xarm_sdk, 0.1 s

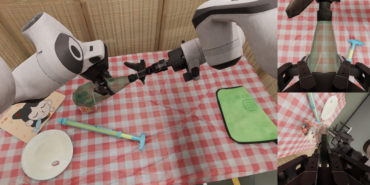R 543 -46 267, -5 91 -42, -61 30 73, 11. L 536 76 216, 2 -45 -89, -100 -6 1, 55. Camera 144 9 777, 53 -5 -85, -9 -100 1
right.set_servo_cartesian([543.3, -45.8, 266.9, 119.6, 32.5, -160.0])
right.set_gripper_position(114)
left.set_servo_cartesian([536.1, 76.2, 216.2, 179.4, -27.1, -86.6])
left.set_gripper_position(546)

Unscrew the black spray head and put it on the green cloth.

right.set_servo_cartesian([543.4, -47.8, 266.8, 127.1, 46.5, -148.6])
right.set_gripper_position(2)
left.set_servo_cartesian([536.4, 76.5, 216.3, 179.4, -27.1, -86.6])
left.set_gripper_position(143)
